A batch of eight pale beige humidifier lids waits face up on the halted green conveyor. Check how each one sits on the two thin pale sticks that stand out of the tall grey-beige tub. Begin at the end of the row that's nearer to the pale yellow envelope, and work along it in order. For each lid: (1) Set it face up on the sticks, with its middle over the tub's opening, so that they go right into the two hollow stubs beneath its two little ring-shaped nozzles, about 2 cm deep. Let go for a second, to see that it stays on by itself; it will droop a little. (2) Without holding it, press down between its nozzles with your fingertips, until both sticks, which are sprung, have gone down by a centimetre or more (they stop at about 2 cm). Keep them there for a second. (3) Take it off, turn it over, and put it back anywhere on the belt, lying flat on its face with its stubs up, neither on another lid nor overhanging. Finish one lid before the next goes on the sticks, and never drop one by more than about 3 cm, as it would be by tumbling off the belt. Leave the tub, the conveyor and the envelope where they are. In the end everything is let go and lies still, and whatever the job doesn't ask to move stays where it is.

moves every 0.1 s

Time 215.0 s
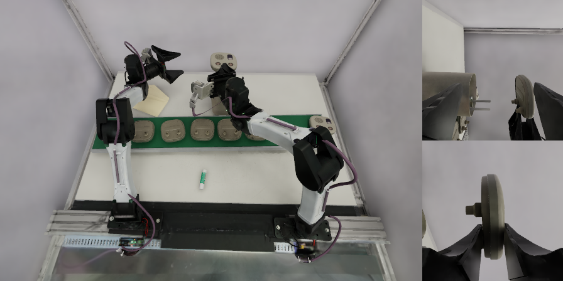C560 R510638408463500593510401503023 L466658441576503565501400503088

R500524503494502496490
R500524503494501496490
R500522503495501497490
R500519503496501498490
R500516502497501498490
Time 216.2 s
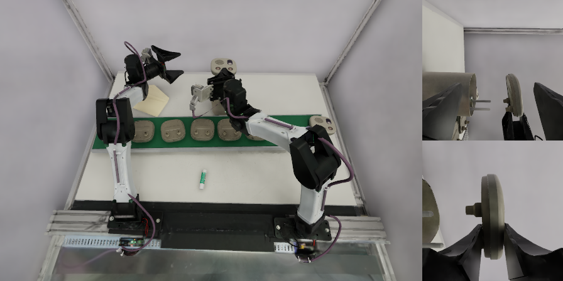C560 R510645409465507593508401510023 L466658441576503565501400503088

R531489481485511532490
R544480471480517545490
R556470462479523559490
R563465459480528567490
R568477459481532571490
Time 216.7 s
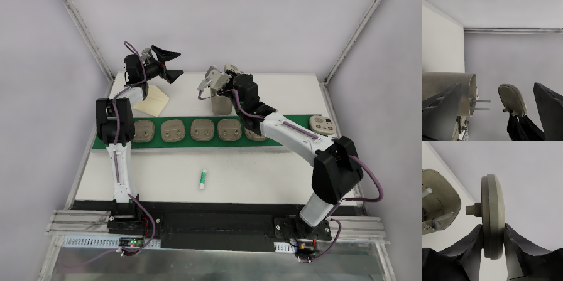C560 R524640399479514597560424524023 L466658441576503565501400503088

R568496460479533571490
R564514460480534571490
R560523460482535570490
R559527459486537571490
R557526459490539571490
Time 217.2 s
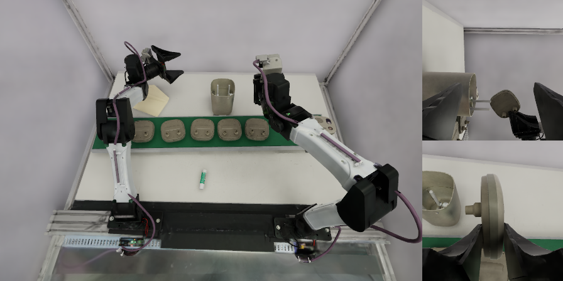C560 R546644386504529596600497496023 L466658441576503565501400503088

R557527459495541571490
R556528460499543570490
R554533461503544568490
R553537462505546567490
R550541466508546564490
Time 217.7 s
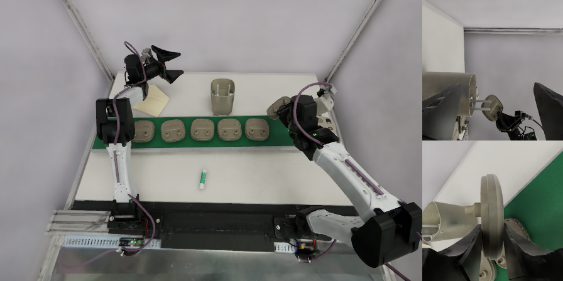C560 R568657372526544586559564450023 L466658441576503565501400503088

R548543470510546561490
R532538488509534546490
R517532506508523532490
R503517518508512519490
R497509522507506511490
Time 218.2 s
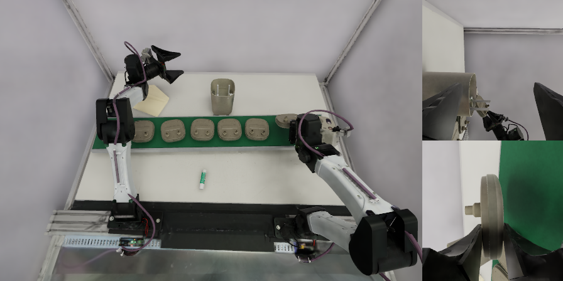C560 R579672368535553577505581441023 L466658441576503565501400503088

R497505518505503507490
R498503516504501504490
R498502511503500503490
R499500507502500502490
R500498504
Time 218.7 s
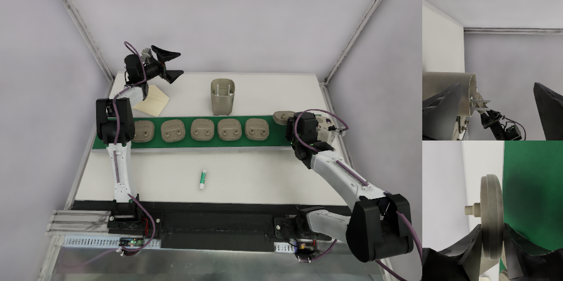C560 R578673373535552578502583444023 L466658441576503565501400503088

R501499502
hold
hold
hold
hold
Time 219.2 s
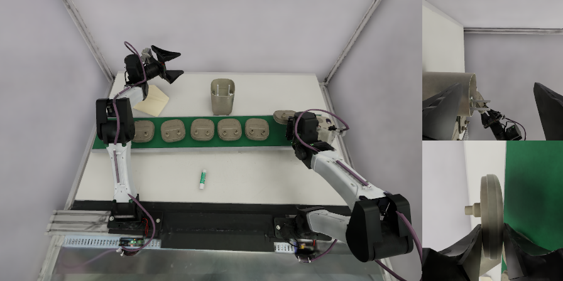C560 R578673373534552578501583445023 L466658441576503565501400503088

hold
hold
hold
hold
R500508500
R500516500501501501490
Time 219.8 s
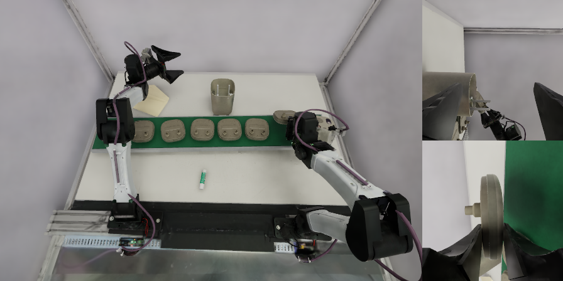C560 R578674373534552579500583445023 L466658441576503565501400503088

R500526500
R500532499502501501490
R500525499503501501522
R500515500504500501522
R499511498503500500519
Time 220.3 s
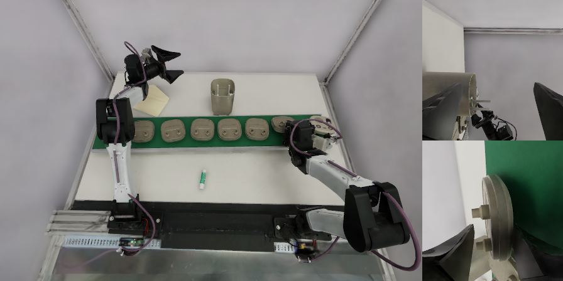C560 R578683373534551579498584446043 L466658441576503565501400503088

R499512495
R499512490
R500511486
R499508478
R500503471
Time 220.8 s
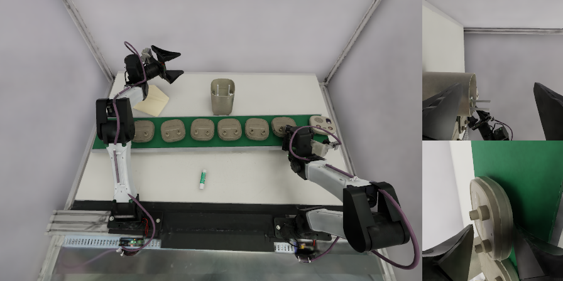C560 R579687369534551579498585447044 L466658441576503565501400503088

R502494471498495493500
R504492473495490487500
R510493477490478470500
R514495479485468457500
R518499479482460444500
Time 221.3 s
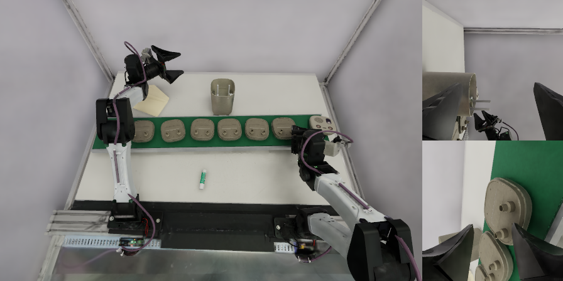C560 R583678363531542585523584451044 L466658441576503565501400503088

R515501479480455438500
R511500481482452433500
R509496483485450432500
R510493485490450430500
R511492486493450429500
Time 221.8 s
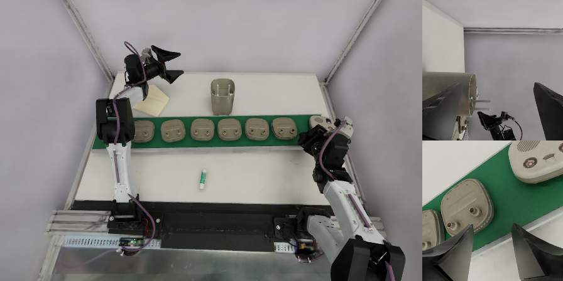C560 R592677357518537591589534469044 L466658441576503565501400503088

R511493487497451428500
R510496487499451428500
R509501487502452428500
R508508486505453429500
R506512487508454429500
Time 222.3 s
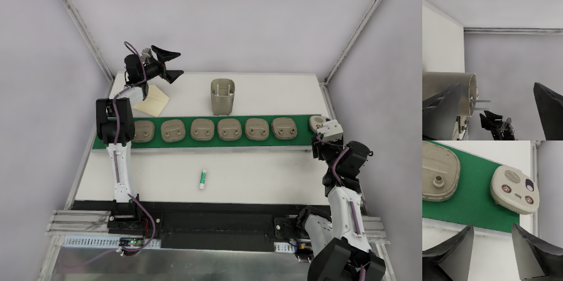C560 R603676352499529596589457514044 L466658441576503565501400503088

R505510489513453429500
R503508492517454430500
R501510493520454431500
R501512500518461445500
R502512508517467456500
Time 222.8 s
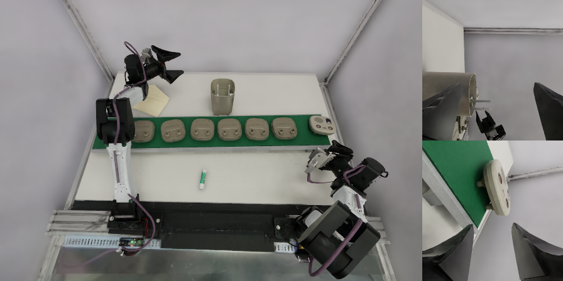C560 R613682349479525594531410531044 L466658441576503565501400503088

R500508512514476471500
R498500512511483482500
R499491512510488488500
R502492511507492493500
R501496508504494497500
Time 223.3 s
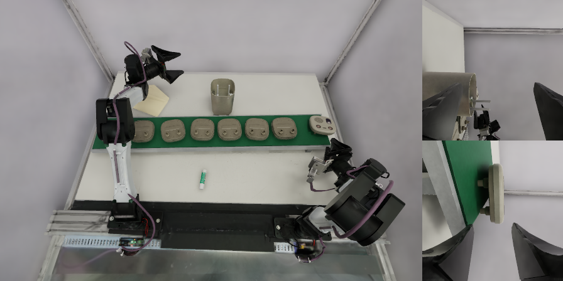C560 R615685353470522593508404525044 L466658441576503565501400503088

R497498504502495499500
R495497501501495500500
R494498501501496501500
R493499500500496502500
R493501500499496503500
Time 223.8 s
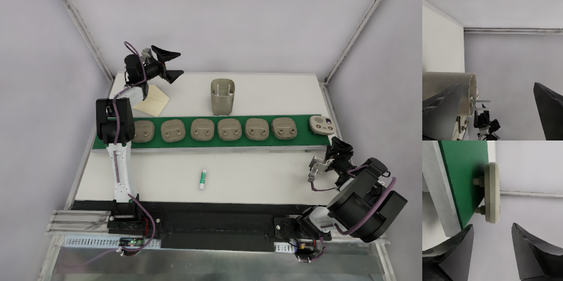C560 R616684354469520593505403523044 L466658441576503565501400503088

R493502499499496503500
R494502499499497503500
R496503499499498502500
R498502499
hold
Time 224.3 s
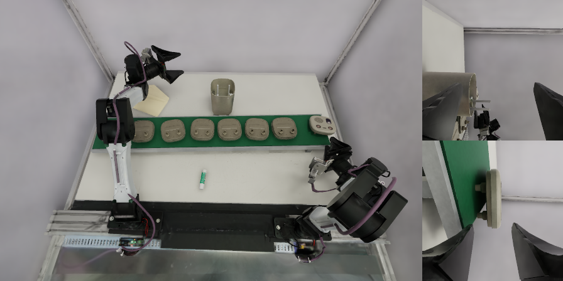C560 R614685354466520592507403524044 L466658441576503565501400503088

hold
hold
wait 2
R501500503
R501501506
R501502509
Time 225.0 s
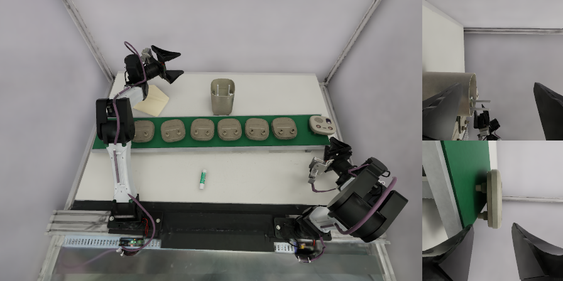C560 R614685354466520592507403524044 L466658441576503565501400503088

R502503511
R502502512
R503502512
R503501509
R503501506
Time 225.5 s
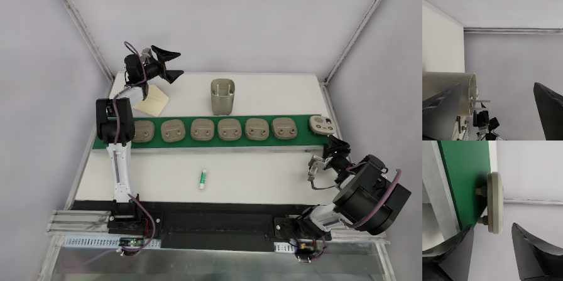C560 R614686357464520591507403523044 L466658441576503565501400503088

R503500504
R503501504
R502501503
R502501503
R502502506
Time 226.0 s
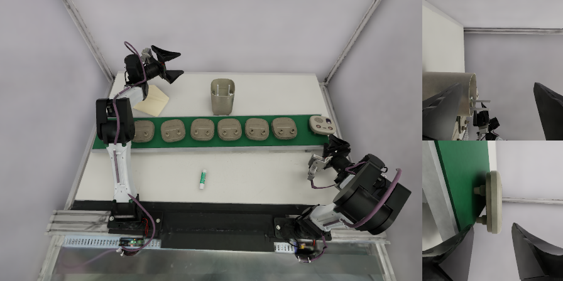C560 R615686358465520592506403523044 L466658441576503565501400503088

R502502508
R502502508
R502500509
R501500509
R501500509
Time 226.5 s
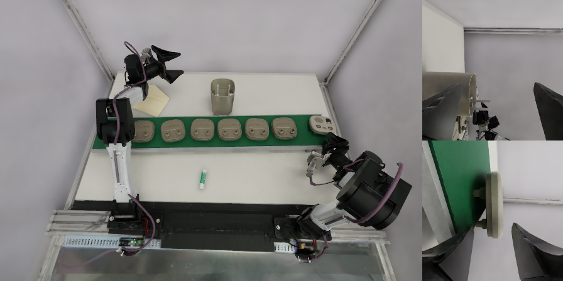C560 R615686361466520592507403524044 L466658441576503565501400503088

R501500509
R502500509
R502500509
R501500509
R501500510
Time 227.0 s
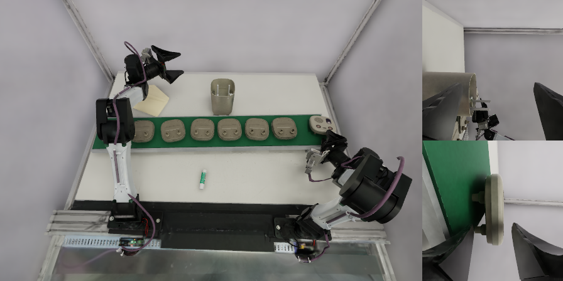C560 R615687364466521592507403524044 L466658441576503565501400503088

R501499510
R502500510
R502500509
R502500509
R502500509
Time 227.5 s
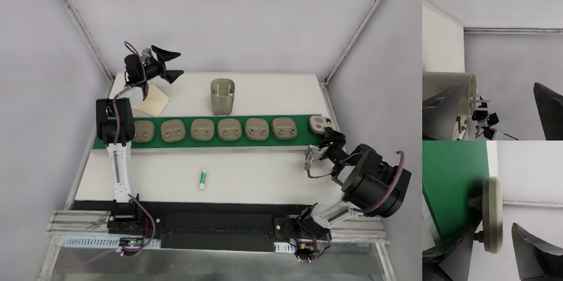C560 R615688368466521592507403525044 L466658441576503565501400503088

R501500509
R501500509
R501500509
R502500510
R502500509
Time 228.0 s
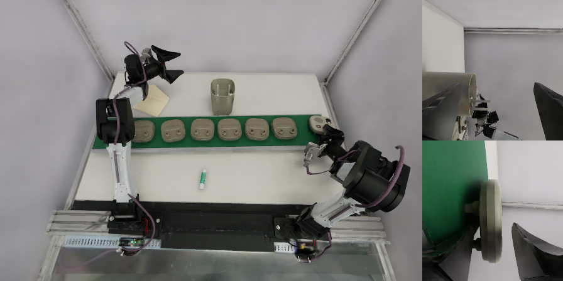C560 R615688371466521592507403525044 L466658441576503565501400503088

R502500506
R501499503
R501498501
hold
hold
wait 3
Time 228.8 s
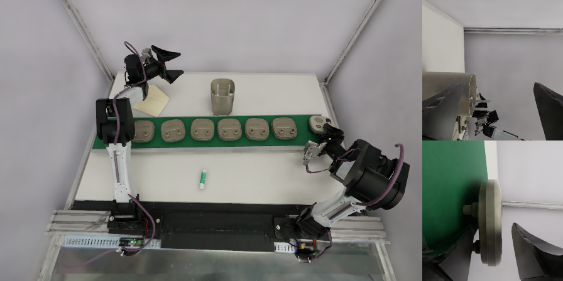C560 R615688372466521592507403525044 L466658441576503565501400503088

R500498500500500499467
R500498500500500499467
R500497500500500499475
R500497500500500499489
R500486500500500500489
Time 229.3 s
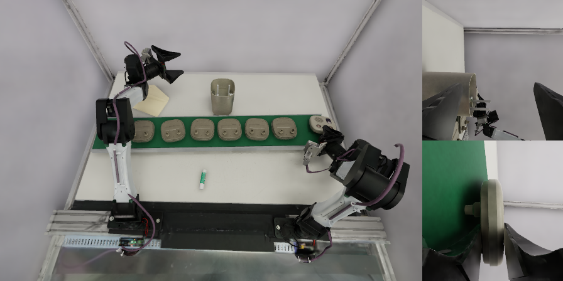C560 R615688372466521592507403525024 L466658441576503565501400503088

R500475500500500500489
R488461505501499499490
R476450510503498498490
R452449520504497498490
R437454525504497499490
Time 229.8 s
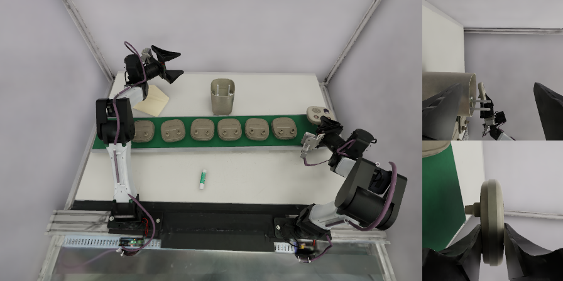C560 R605675376463520591504403523024 L466658441576503565501400503088

R430460529503498500490
R433460531503500500490
R439455532505503500490
R441451533507504499490
R441449533508504499490
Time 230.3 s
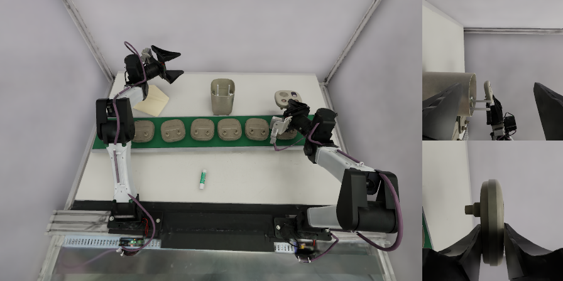C560 R571662388454519587502402522024 L466658441576503565501400503088

R440450534508504500490
R440454536507504500490
R440459537505504500490
R440460536505504500490
R439457536506503500490
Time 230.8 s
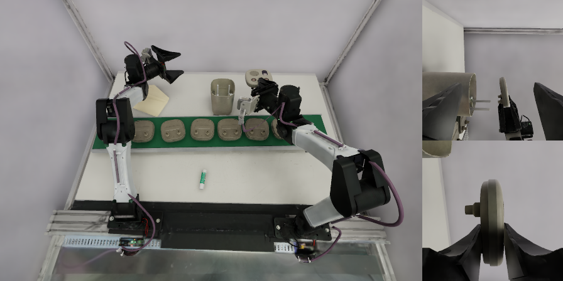C560 R541647401449514585500401516024 L466658441576503565501400503088

R439456535507503500490
R438455535507502500490
R447470528506503500490
R456484521505503500490
R475505510504504500490
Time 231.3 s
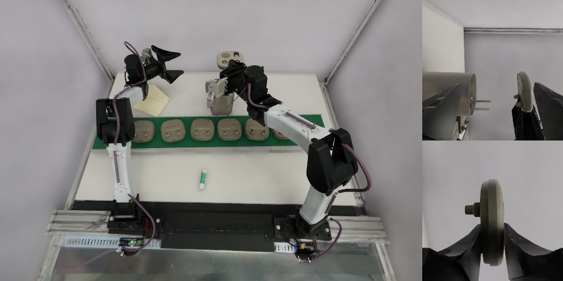C560 R515638411447511584499401512024 L466658441576503565501400503088

R489516504503504500490
R499513502504504500490
R503506501506504502490
R501502501507503502490
R499501500507502503490
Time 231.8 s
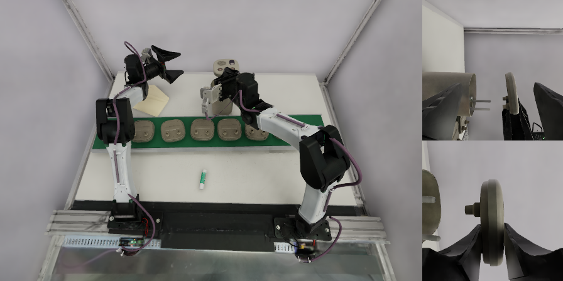C560 R512646411449514585497401515024 L466658441576503565501400503088

R499498500507501502490
R501495500507501502490
R502490501507502502490
R503489502507502502490
R503489502506502502490
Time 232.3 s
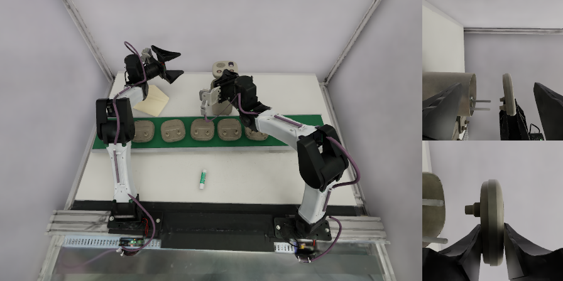C560 R512647410449513585497401514024 L466658441576503565501400503088

R502490501506501502490
R502491501505501502490
R501493501504501501490
R501494501503500501490
R501496501
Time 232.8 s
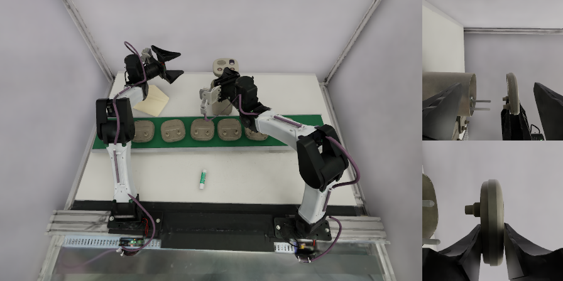C560 R512645411450508586500400509024 L466658441576503565501400503088

hold
hold
R500503500
R500503500
R500503500
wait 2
R498508499
R496514498500500500490
R495520497
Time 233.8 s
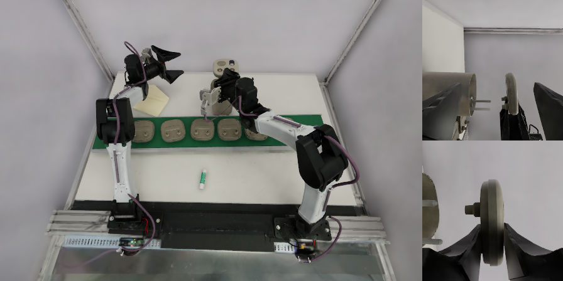C560 R512647410450508586499400509024 L466658441576503565501400503088

R495521498
R495512498
R496500498503501502490
R498492498504501502490
R499493499502501502490
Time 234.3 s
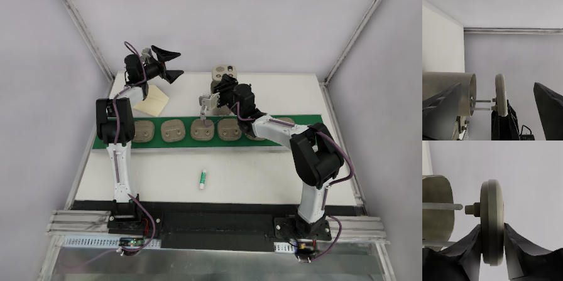C560 R511653410449509586499400509024 L466658441576503565501400503088

R499495499
R500495499
R500495499
R499495499
R500500500
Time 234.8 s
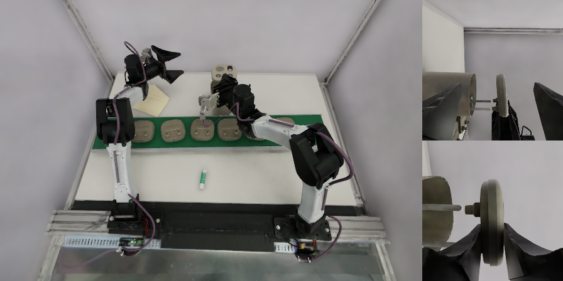C560 R511652410450508586500400509024 L466658441576503565501400503088

R501505500
R501510500
R500517500
R500523501
R500526501
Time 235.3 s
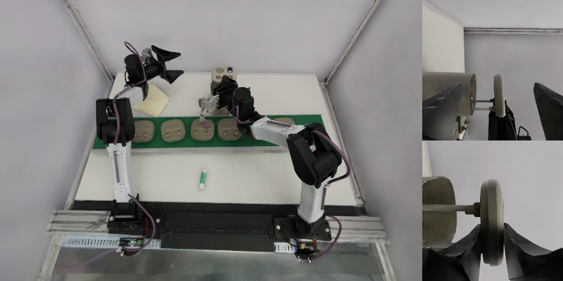C560 R511655410450506586500400507024 L466658441576503565501400503088

R500517501
R501507500
hold
hold
hold
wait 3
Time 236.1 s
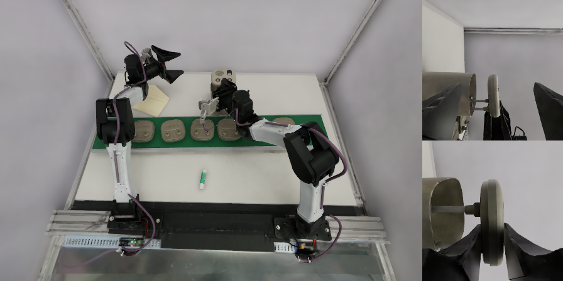C560 R511658410450506586500400507024 L466658441576503565501400503088

R501500501499500500540
R501500501499500500540
R501499495499500500534
R502499490
R502499490
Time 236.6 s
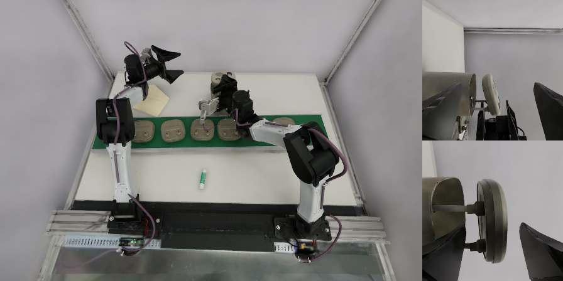C560 R511659409450507586500400508063 L466658441576503565501400503088

R503499492
R501495494
R500495495
R500496495
R500496495
R502495486
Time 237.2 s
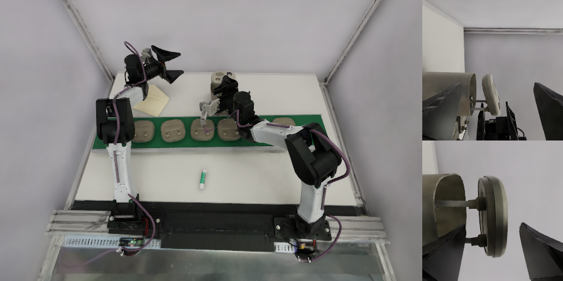C560 R512658408450507586500400508063 L466658441576503565501400503088

R503496477
R505493469497500497500
R505486466494500496500
R503476481485500489500
R502473496475500483500
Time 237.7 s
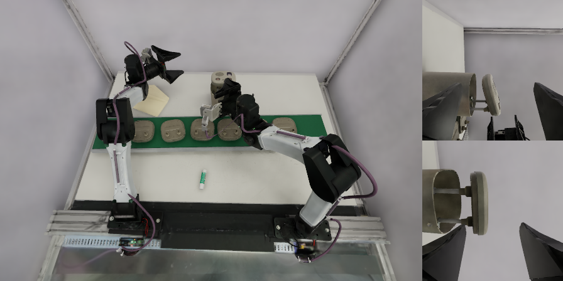C560 R512649397449512585497401512063 L466658441576503565501400503088

R500491517471500481460
R499513528471500480460
R499548531470499479460
R499578538467499478475
R500587530470499480479
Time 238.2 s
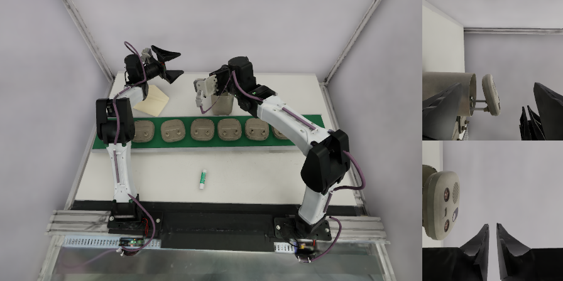C560 R510640408454536581485407533004 L466658441576503565501400503088

R501576519477498484492
R502563506484497489500
R501553503489497492500
R503555500488497493500
R505568495485497492500
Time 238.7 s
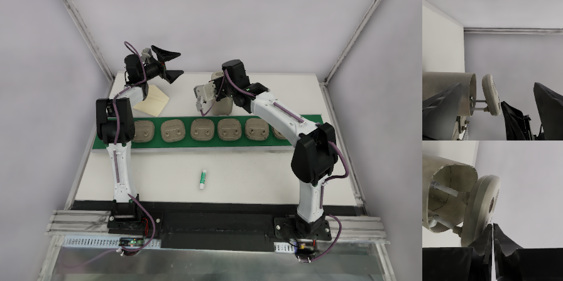C560 R511653409458550575477414545000 L466658441576503565501400503088

R507577491482497491500
R510586487479498490500
R512593484476498488500
R514598481474498487500
R513592482474498488500
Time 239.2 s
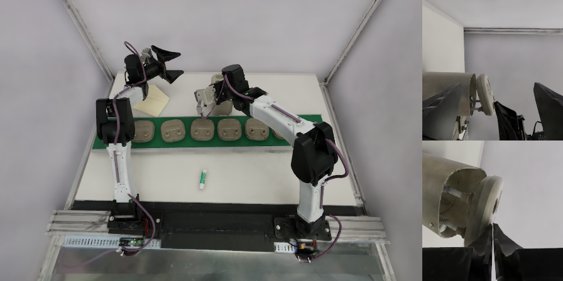C560 R511658409458551575477414545000 L466658441576503565501400503088

R513589482475498488500
R513587482475498488500
R513586482475498488500
R513585482475498488500
R513584482475498488500
